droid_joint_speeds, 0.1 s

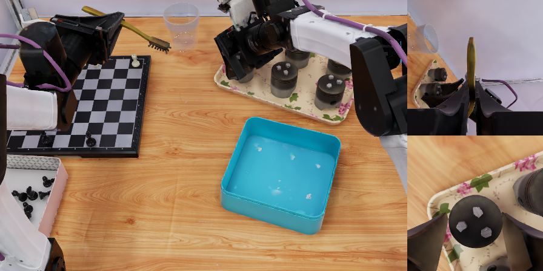R joints 28 141 117 -22 -12 -12, 534 7 39, 51 50 -70, 71 -71 0, 72. L joints 1 90 39 51 12 -81, 456 241 223, 98 -20 0, -3 -16 99, 7. Camera -245 9 765, 62 8 -78, 6 -100 -5

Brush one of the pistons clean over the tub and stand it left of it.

[0.00, 0.00, 0.00, 0.00, 0.00, 0.00, 0.30, 0.00, 0.00, 0.00, 0.00, 0.00, 0.00, 1.00]
